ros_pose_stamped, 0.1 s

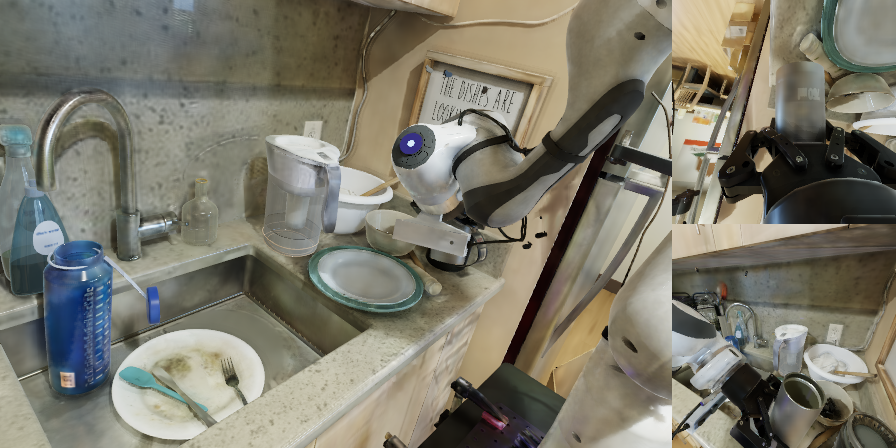R 382 -288 340, 6 -82 -57, 97 17 -15, 76. Camera 40 518 661, 58 -70 -41, -71 -69 17
pose: {position: {x: 0.3823, y: -0.2881, z: 0.3402}, orientation: {x: 0.541, y: 0.702, z: -0.347, w: 0.308}}
gripper: {position: 0.0764}

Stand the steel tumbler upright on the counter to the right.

pose: {position: {x: 0.3714, y: -0.3531, z: 0.3258}, orientation: {x: 0.581, y: 0.603, z: -0.395, w: 0.378}}
gripper: {position: 0.0356}
